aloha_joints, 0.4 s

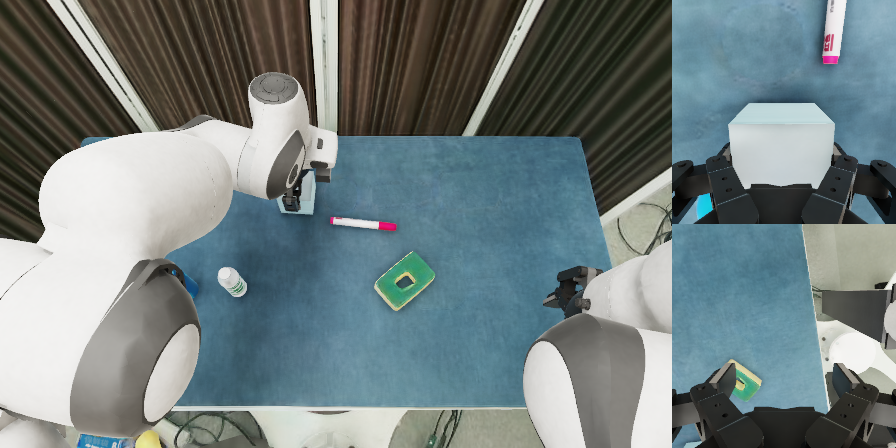R joints -1 -40 -1 -153 0 113 45, 331 -257 299, -1 2 -100, -100 4 1, 85. L joints -8 32 -1 -111 1 143 31, 614 153 49, 0 0 -100, -100 -8 0, 65. Camera 216 -4 877, 37 7 -93, 15 -99 -2
[-0.140, 0.552, -0.014, -1.943, 0.010, 2.499, 0.547, 0.77, -0.010, -0.705, -0.019, -2.674, 0.008, 1.965, 0.793, 1.00]

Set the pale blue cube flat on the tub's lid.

[-0.153, 0.403, -0.029, -1.946, 0.018, 2.350, 0.514, 0.30, -0.010, -0.705, -0.019, -2.674, 0.008, 1.965, 0.793, 1.00]
